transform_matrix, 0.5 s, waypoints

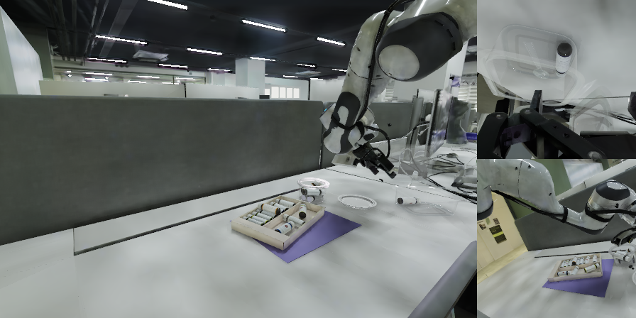R 529 -433 109, -43 -54 -72, 86 -50 -13, 83. Camera 149 525 361, 80 -57 -21, -58 -81 -1
matrix: 0.289 0.855 -0.430 0.529 0.677 -0.500 -0.540 -0.433 -0.677 -0.134 -0.723 0.109; gripper: 0.083

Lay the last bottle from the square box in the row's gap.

matrix: 0.541 0.834 0.107 0.467 0.841 -0.539 -0.056 -0.408 0.011 0.120 -0.993 0.106; gripper: 0.042
